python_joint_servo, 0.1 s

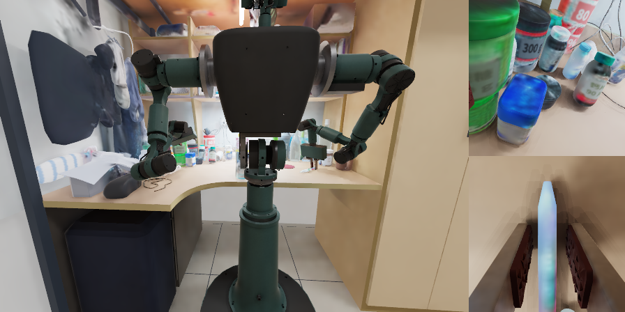R joints 127 -89 57 78 7 -108 -95, 447 -371 14, 13 -19 -97, -82 -57 0, 19. L joints -56 -98 112 -149 24 49 -23, 405 407 173, 93 -2 -36, 11 -94 33, 86. Camera -646 57 304, 98 6 -20, 6 -100 0
right.servo_j([2.223, -1.557, 0.989, 1.359, 0.127, -1.888, -1.659])
right.gripper.move(0.019)
left.servo_j([-0.975, -1.719, 1.950, -2.608, 0.425, 0.849, -0.406])
left.gripper.move(0.086)

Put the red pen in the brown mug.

right.gripper.move(0.000)
left.servo_j([-0.972, -1.715, 1.942, -2.603, 0.418, 0.841, -0.408])
